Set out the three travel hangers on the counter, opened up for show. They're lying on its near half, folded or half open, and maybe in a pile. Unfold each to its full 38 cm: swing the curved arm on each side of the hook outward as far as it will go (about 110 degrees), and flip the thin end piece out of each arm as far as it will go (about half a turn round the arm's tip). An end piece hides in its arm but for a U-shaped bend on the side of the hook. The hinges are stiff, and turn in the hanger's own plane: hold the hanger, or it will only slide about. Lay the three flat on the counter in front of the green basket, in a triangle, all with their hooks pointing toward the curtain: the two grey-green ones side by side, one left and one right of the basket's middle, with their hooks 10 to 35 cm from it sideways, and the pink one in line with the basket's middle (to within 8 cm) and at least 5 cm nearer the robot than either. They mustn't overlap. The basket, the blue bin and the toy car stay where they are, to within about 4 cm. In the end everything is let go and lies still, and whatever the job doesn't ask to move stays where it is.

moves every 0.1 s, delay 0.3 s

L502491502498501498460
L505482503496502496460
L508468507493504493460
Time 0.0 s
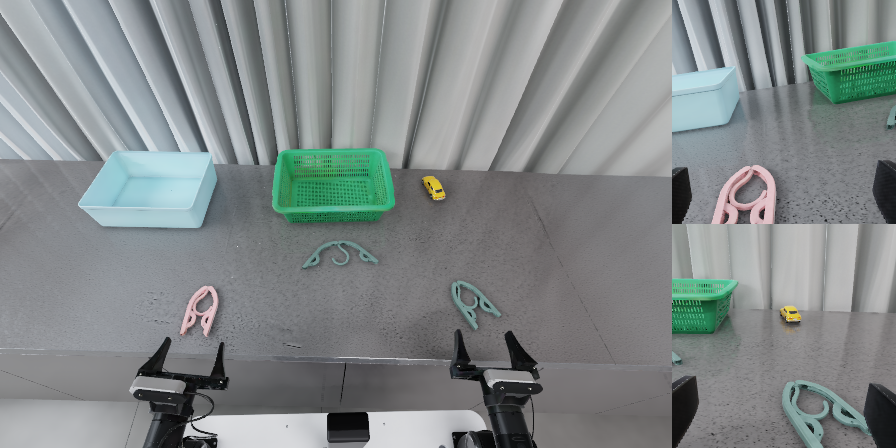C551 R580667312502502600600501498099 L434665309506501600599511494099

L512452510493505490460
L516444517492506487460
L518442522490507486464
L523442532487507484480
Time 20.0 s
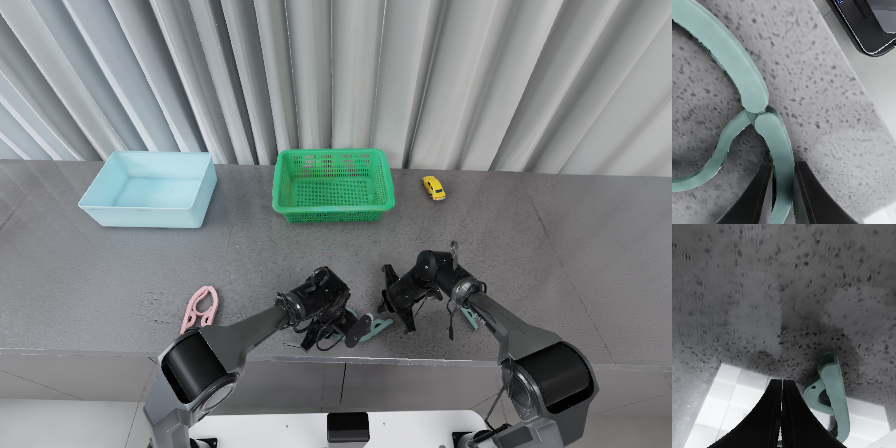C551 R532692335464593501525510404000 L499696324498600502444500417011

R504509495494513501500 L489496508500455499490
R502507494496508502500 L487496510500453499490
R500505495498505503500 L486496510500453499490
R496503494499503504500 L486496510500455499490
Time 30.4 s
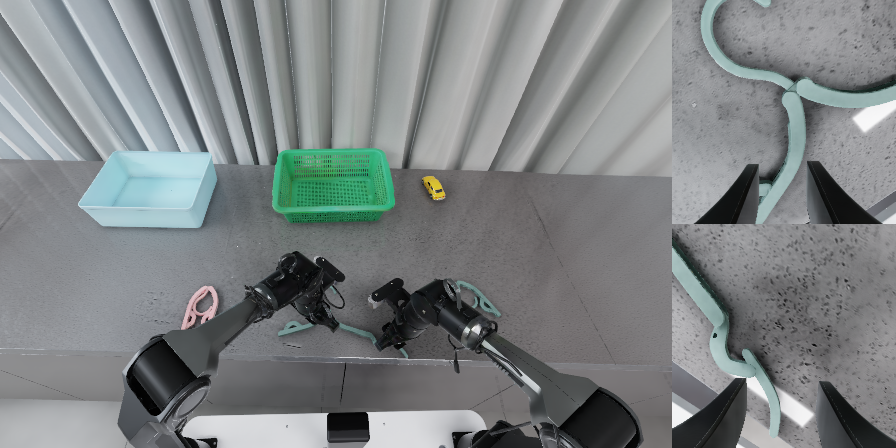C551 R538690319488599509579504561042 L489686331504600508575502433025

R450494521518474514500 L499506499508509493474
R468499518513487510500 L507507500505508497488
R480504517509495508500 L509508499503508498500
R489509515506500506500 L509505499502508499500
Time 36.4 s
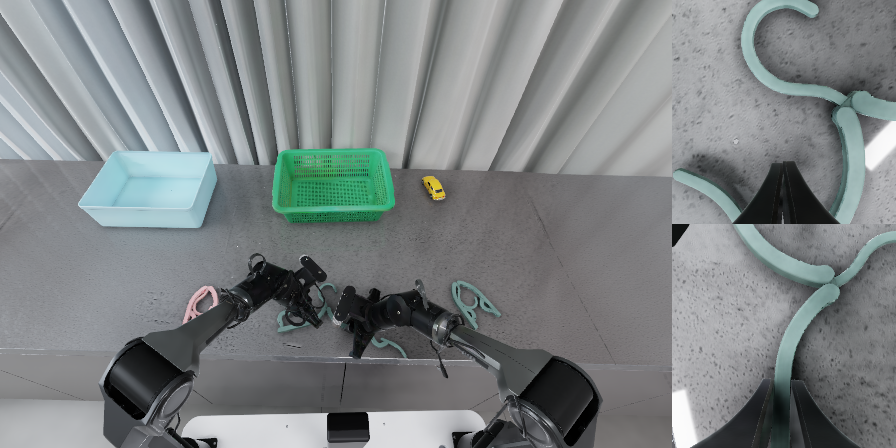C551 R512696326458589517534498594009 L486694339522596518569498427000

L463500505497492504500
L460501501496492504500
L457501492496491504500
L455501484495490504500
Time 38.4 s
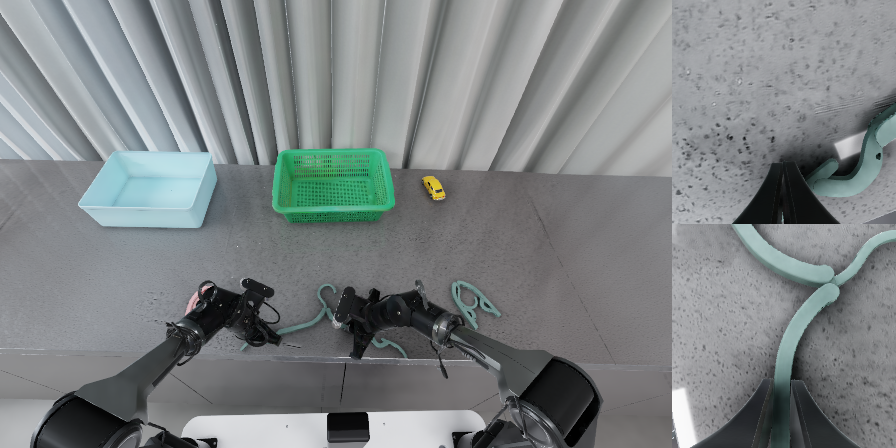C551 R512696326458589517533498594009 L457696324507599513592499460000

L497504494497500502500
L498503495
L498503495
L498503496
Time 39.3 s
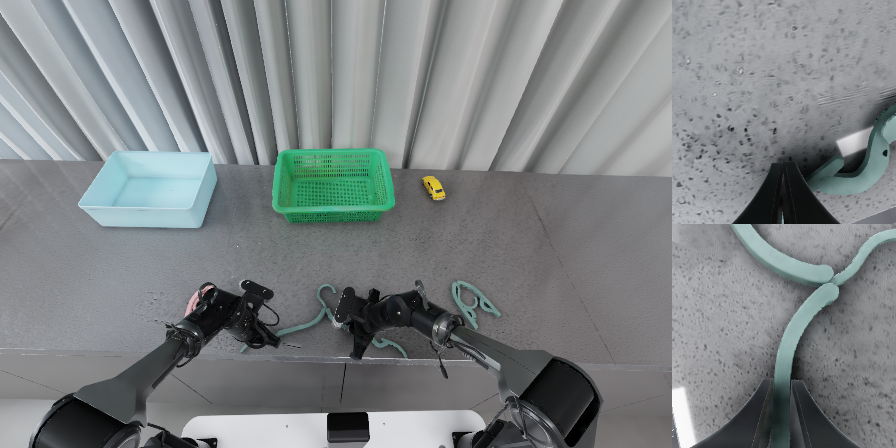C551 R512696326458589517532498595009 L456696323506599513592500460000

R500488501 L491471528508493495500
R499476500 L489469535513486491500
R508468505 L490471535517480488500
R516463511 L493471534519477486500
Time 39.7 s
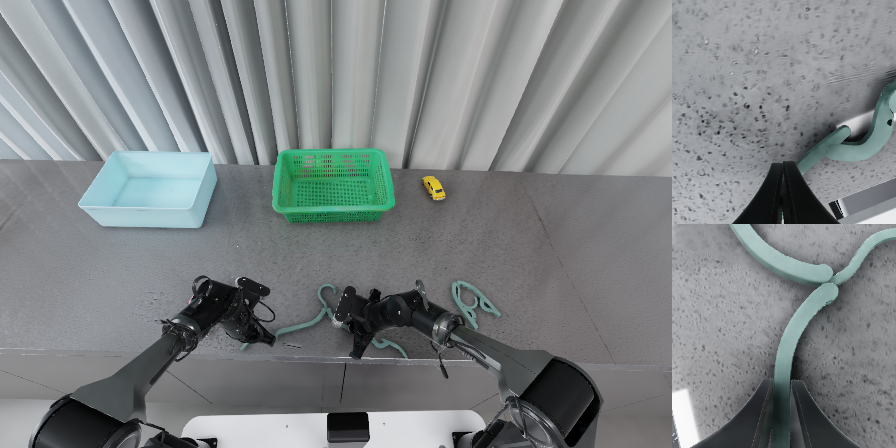C551 R513696326458589517534499594009 L453692322503600507592499460000

R528472518502498500492 L497476529516483489500
R535481521502496500492 L500483522512490492500
R544486526502496500492 L501487517509496495500
R548486529502495501492 L502488516509497496500
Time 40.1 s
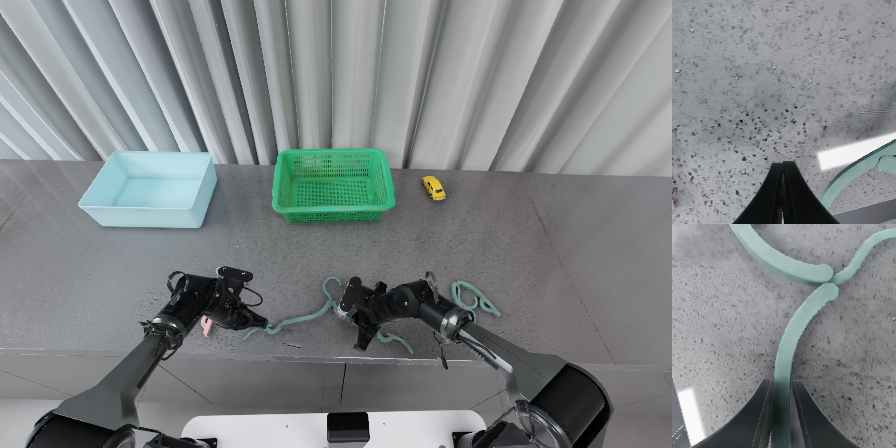C551 R517689328459590516537500593009 L449687328509598517597495478000

R554486533502495502492 L502488517509498497500
R557489535501495501492 L502488517509498497500
R559491536500494501492 L502490514507499498500
R560492536499494502492 L502492511505499498500
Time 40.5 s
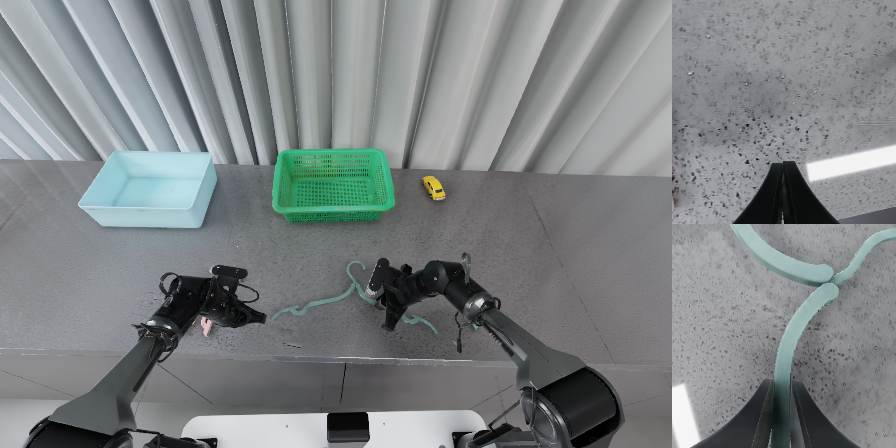C551 R533685338459590518538498593009 L449686329511597519598492482000

R559493535501494502492 L501494507503500499500
R557495533502495503492 L501496504
R552496531505495503492 L500498502
R548496529507496503492
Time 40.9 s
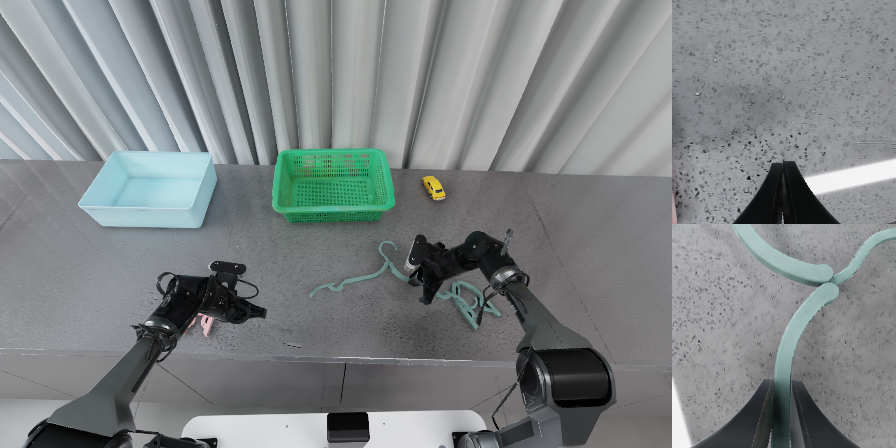C551 R555683353460590519538497593009 L449684332513596525598491483000

R539495524508496503492
R531494521508496503492
R519492514507495503492
R510491509505495503492
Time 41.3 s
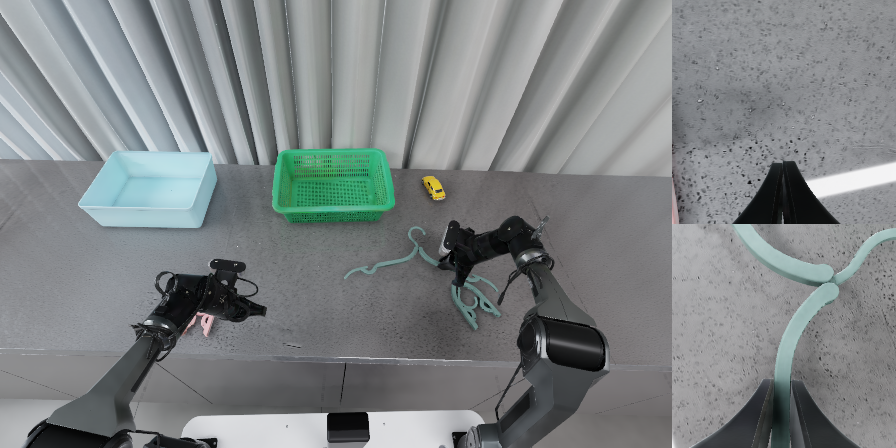C551 R576685365460589524538492592009 L449683333513596526598491483000

R500498503502495503492
R493504500498494503492
R490510499496494503492
R489513498496494503492
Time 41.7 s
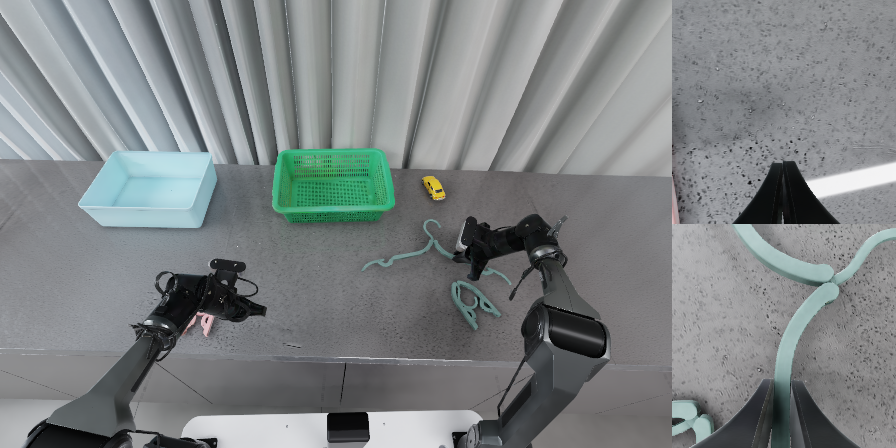C551 R586687371461587529539487591009 L449683333513596526598491483000

R489510497496494503492
R489505497497494502492
R489500497499494502492
R489497497500494502492
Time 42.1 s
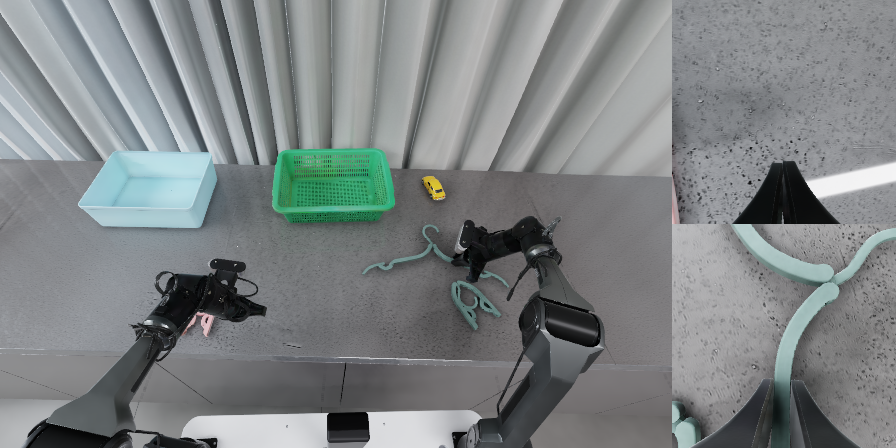C551 R587693371459588524538493592009 L449683333513596526598491483000

R489497496499494502492
R489497496499494502492
R489497496500494502492
R489497495499495502492
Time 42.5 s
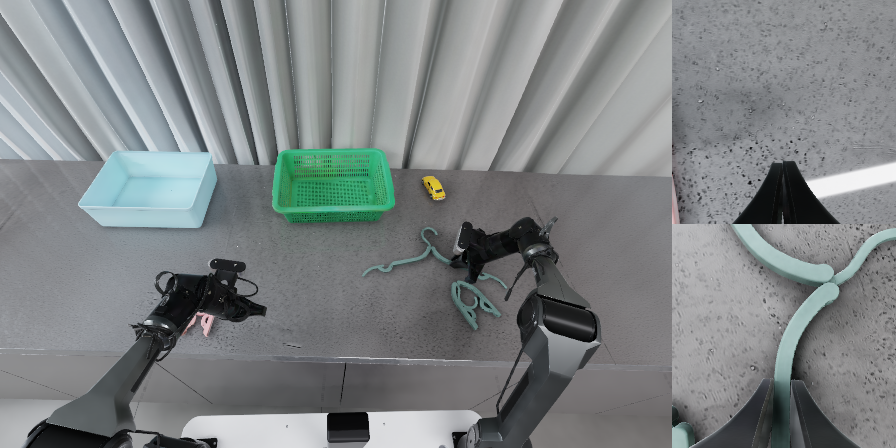C551 R587695372459588522538494592009 L449683333513596526598491483000

R489497495499495502492
R490497495499495502492
R492497496499496502492
R493497497
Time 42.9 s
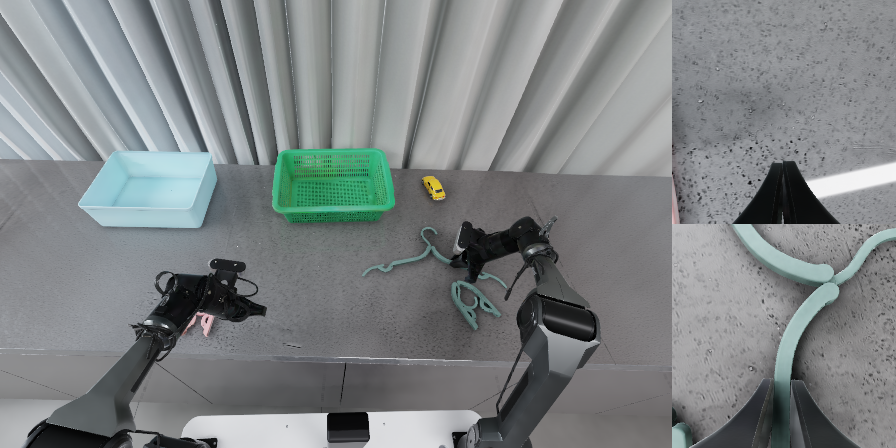C551 R587695372459588522537494593009 L449683333513596526598491483000

R496497498
R498497499
R498498499
R499498499
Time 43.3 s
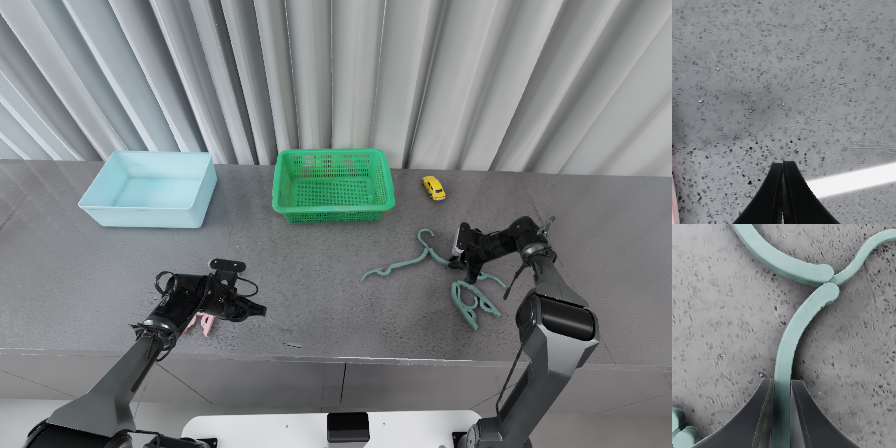C551 R585695371458588520533495594009 L449683333513596526598491483000

R500498499
hold
hold
hold
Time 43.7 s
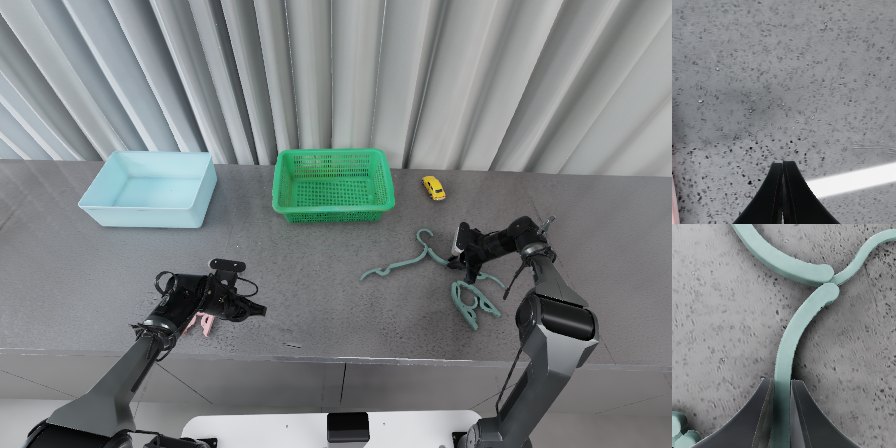C551 R584695371457588520533495594009 L449683333513596526598491483000

hold
hold
R500500499
R500501499
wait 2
R500501499499500500522
R500501499499500500522
R500501499499500500516
hold
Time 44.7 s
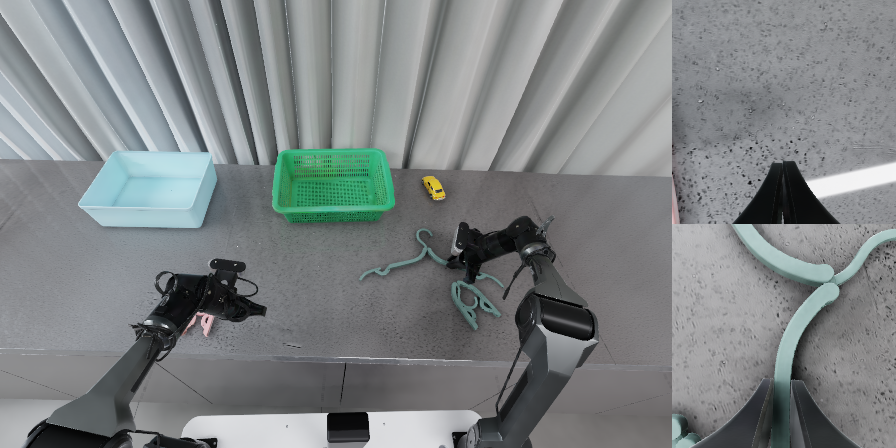C551 R584695371457588520533495594011 L449683333513596526598491483000

hold
hold
hold
R500490499502500500500
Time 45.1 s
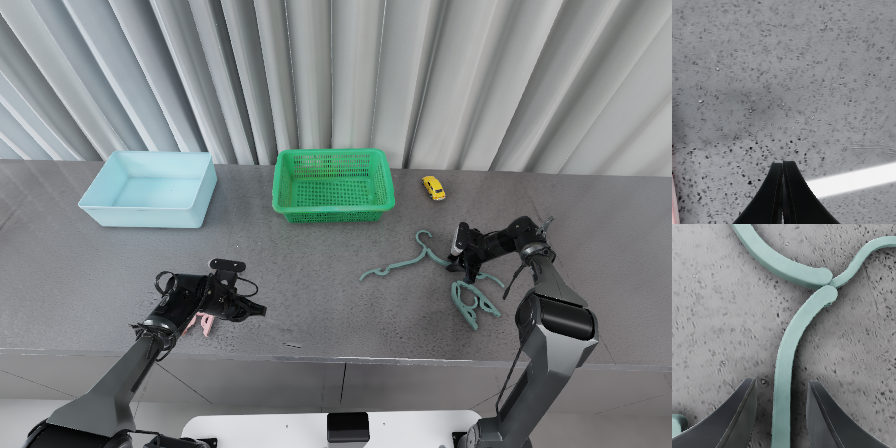C551 R584695371457588520533495594029 L449683333513596526598491483000

R500478499505501500500
R500468498508501500500
R500462498509502500500
R500474494503506500509
R500488490496511500509
R500499481486522499505
R501504475480530497500
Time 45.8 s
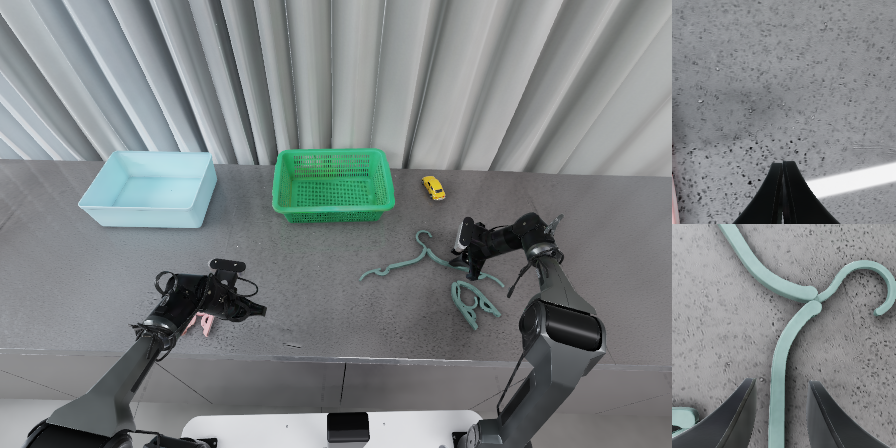C551 R584687371458587526534489593031 L449683333513596526598491483000

R501505468476540494500
R501506464475546492500
R502507462477551490500
R504509462479553488500
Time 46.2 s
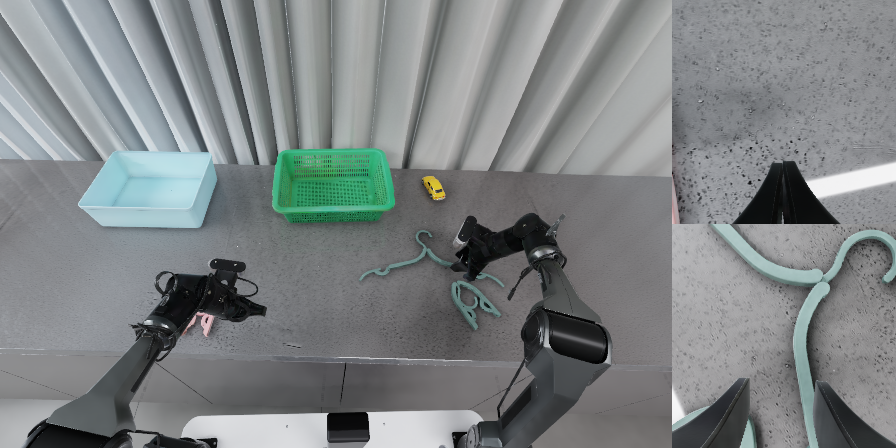C551 R584685365465591522556502583037 L449683333513596526598491483000

R505509466484550487500
R507509470488546486500
R507507478493534488500
R508506484496525489500
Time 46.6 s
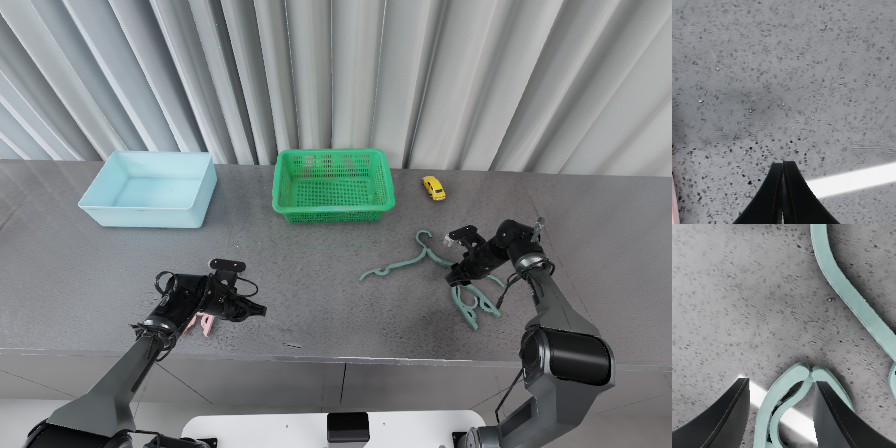C551 R582687352483598510591512538037 L449683333513596526598491483000

R508504493498513492500
R509503498500505494500
R509503501500500495500
R509503501500498495500
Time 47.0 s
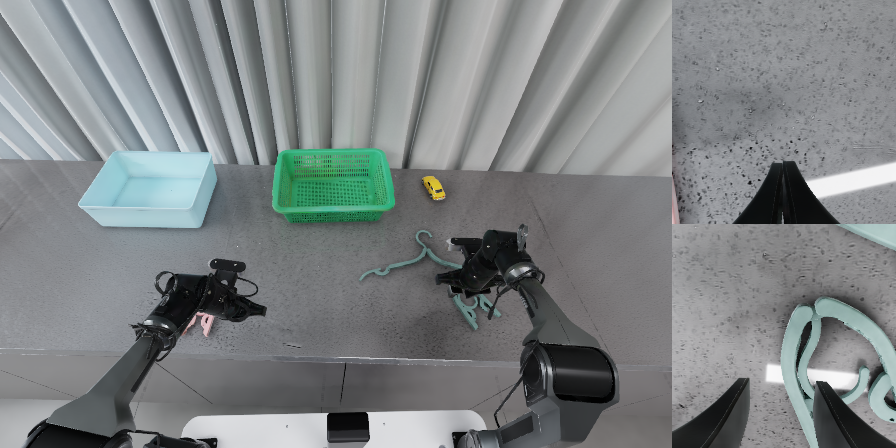C551 R581688344495600504600505499037 L449683333513596526598491483000

R509503501500498495500
R509503501500498495500
R507503501500499496500
R504503502
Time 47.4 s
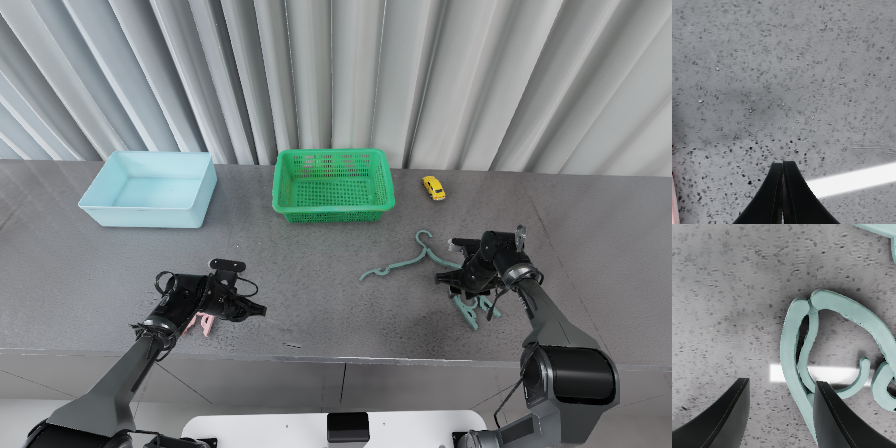C551 R581688343496600504600504496037 L449683333513596526598491483000

R502502502
R501502502
R500502503
R500501503
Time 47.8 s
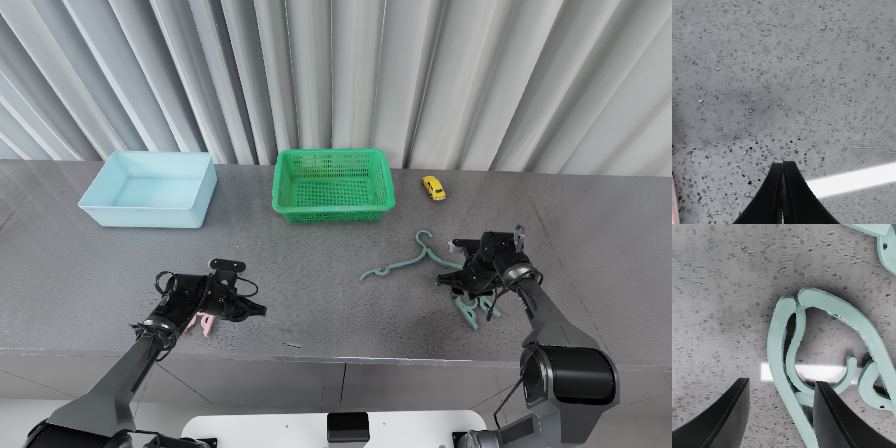C551 R583688343500600503600500497037 L449683333513596526598491483000

R500501503
R500501503
R500501503
R500500503
R500500503
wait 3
R500499502
hold
hold
R501502504501501500500
R501504507500502501500
R501509509498503501500
R501513511497504501500
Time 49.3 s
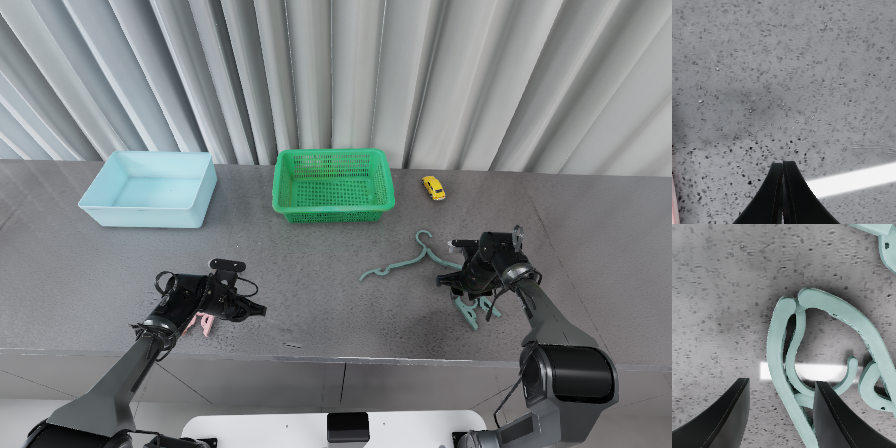C551 R583689343500600503600500497037 L449683333513596526598491483000

R501511508499503500500
R501508505
R500506503
R500509500
